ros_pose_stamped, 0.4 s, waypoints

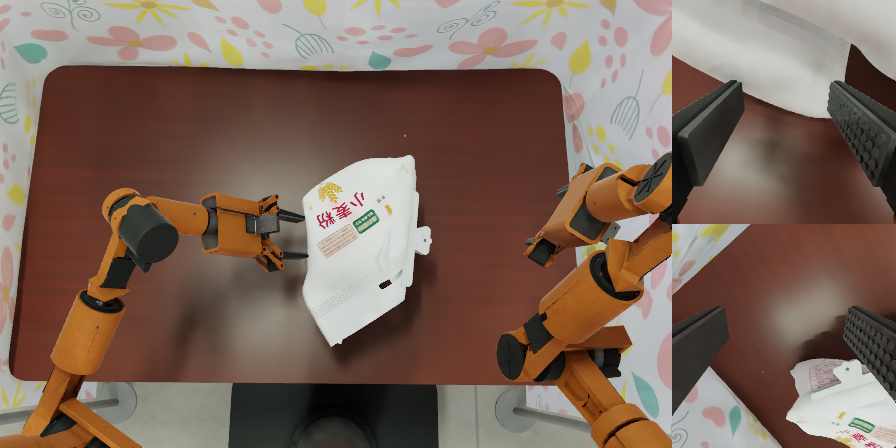R 383 -282 274, 15 -7 -99, -83 53 -17, 71. L 392 68 89, 8 -62 -78, -99 -12 0, 55. Camera 180 2 1048, 24 1 -97, 2 -100 0
right_pose: {position: {x: 0.3826, y: -0.2820, z: 0.2739}, orientation: {x: -0.481, y: 0.872, z: -0.068, w: 0.051}}
right_gripper: {position: 0.0711}
left_pose: {position: {x: 0.3923, y: 0.0683, z: 0.0891}, orientation: {x: 0.706, y: -0.627, z: 0.247, w: 0.217}}
left_gripper: {position: 0.0553}

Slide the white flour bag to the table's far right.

right_pose: {position: {x: 0.3827, y: -0.2819, z: 0.2739}, orientation: {x: -0.482, y: 0.872, z: -0.070, w: 0.052}}
right_gripper: {position: 0.0724}
left_pose: {position: {x: 0.3927, y: 0.0633, z: 0.0894}, orientation: {x: 0.710, y: -0.622, z: 0.251, w: 0.217}}
left_gripper: {position: 0.0555}
